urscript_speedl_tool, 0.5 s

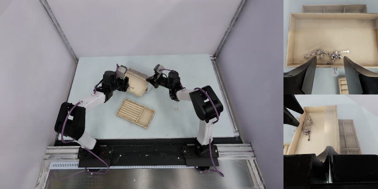R 13 822 605, -86 9 50, 50 -2 87, 0. L -138 838 589, 43 50 75, 87 0 -50, 52. Camera 972, -3 86 51, 100 3 0

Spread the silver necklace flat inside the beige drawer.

speedl(in_tool([0.001, 0.000, 0.001, -0.01, 0.00, 0.00]), a=5) # right
rq_move(255) # right
speedl(in_tool([-0.004, 0.000, -0.001, 0.01, -0.02, -0.01]), a=5) # left
rq_move(101) # left
